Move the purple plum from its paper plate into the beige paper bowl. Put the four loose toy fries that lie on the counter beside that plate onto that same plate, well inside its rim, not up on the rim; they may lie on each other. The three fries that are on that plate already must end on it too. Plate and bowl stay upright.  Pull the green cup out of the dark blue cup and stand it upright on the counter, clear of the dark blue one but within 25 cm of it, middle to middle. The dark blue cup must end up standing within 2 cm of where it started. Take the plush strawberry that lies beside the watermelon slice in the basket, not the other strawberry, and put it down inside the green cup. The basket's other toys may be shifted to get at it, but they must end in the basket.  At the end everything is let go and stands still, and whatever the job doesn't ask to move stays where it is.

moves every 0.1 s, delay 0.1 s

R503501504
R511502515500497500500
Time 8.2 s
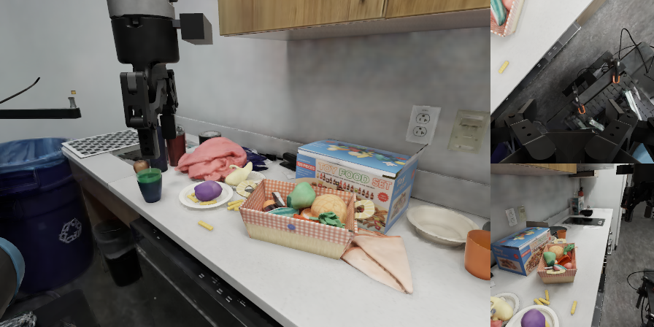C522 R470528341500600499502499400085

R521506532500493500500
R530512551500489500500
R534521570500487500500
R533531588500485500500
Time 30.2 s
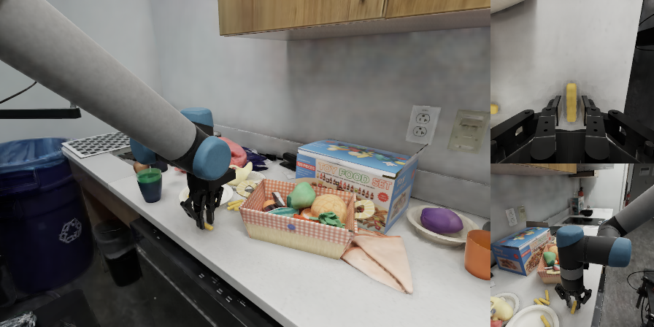C522 R470603403500600500436500423026

hold
hold
R500500500500500500474
R500500500500500500474
R500500500500500500475
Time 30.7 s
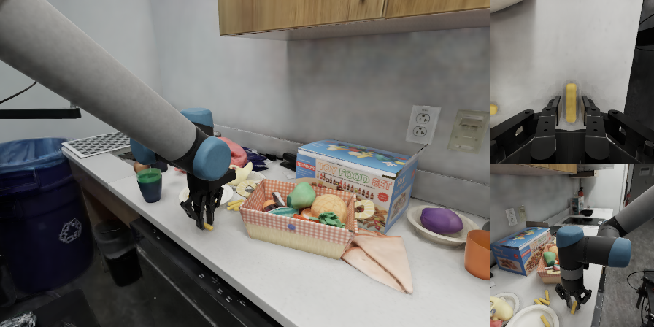C522 R470603402500600500436499423011

R500499500500500500489
R500499500500500500488
R500499500500500500488
R500488500
R500476501
R500465511501495500490
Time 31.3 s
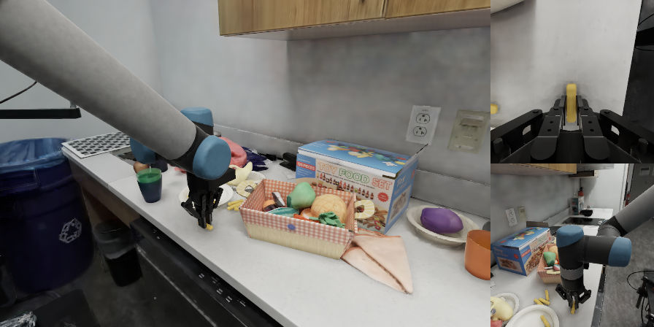C522 R470600402499600499436499423012

R500462522501491500490
R499462532501486499490
R498462535500484499490
R499476524500489499490
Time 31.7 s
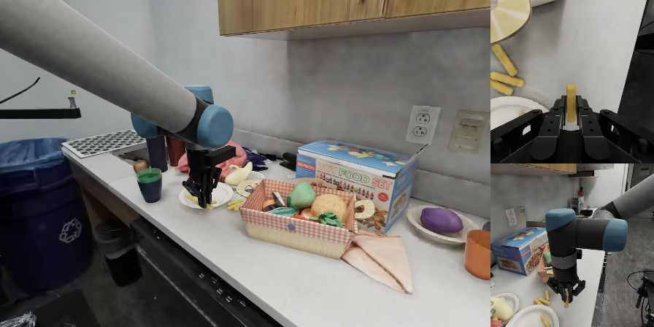C522 R470587411500600500448500415012

R500488511500495500490
hold
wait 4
R501502511
R503512536500498500490
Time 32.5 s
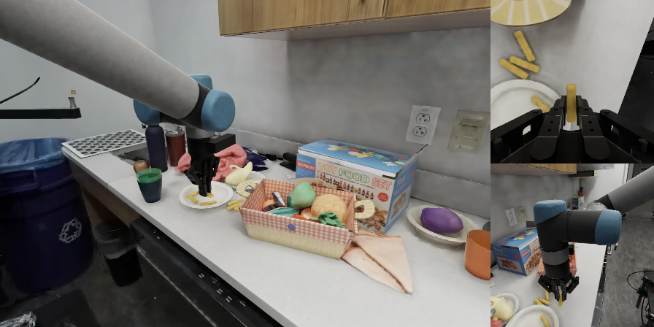C522 R470584415500600500452500412012

R502528566500496500490
R498542584500494500490
R493547581500495500490
R492537559500496500490
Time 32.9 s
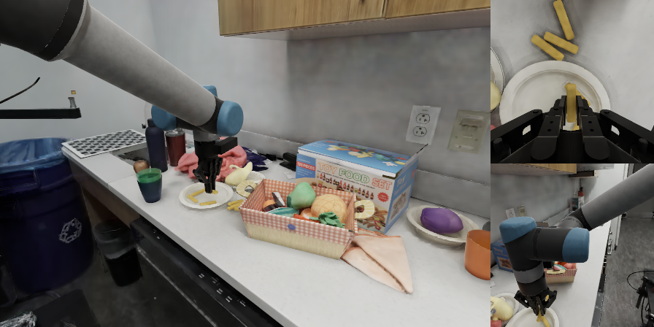C522 R470594437500600500456500410012

R495520529
R498506508
hold
hold
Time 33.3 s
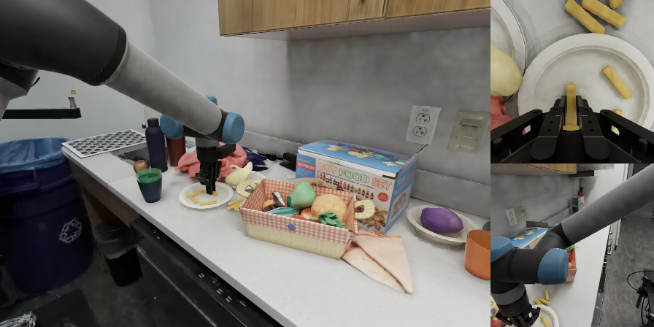C522 R468601448500600500458500409012

hold
R499501500500500500514
R499501500500500500514
R499501500500500500514
R500500500500500500507
